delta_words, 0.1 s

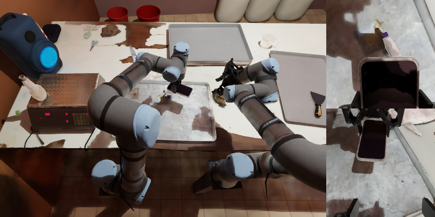R 293 792 600, -56 79 25, 37 -3 93, 88. L 86 871 649, 0 100 0, 44 0 90, 77. Camera 1024, 0 87 50, 100 0 0

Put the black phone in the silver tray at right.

R left 98 down 19 away 7 tipnear 1 cw 5 tipleft 3 L tipaway 0 close 40
